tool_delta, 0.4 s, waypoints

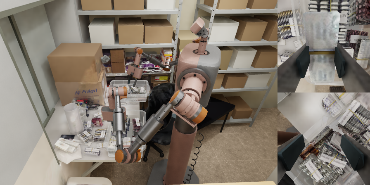R -64 793 1287, -25 93 -28, -75 0 66, 60. L -149 811 805, 0 99 14, 100 0 -6, 31. Camera 981, 0 56 83, 100 0 0

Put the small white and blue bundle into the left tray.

R500500500 L433499536500500497496
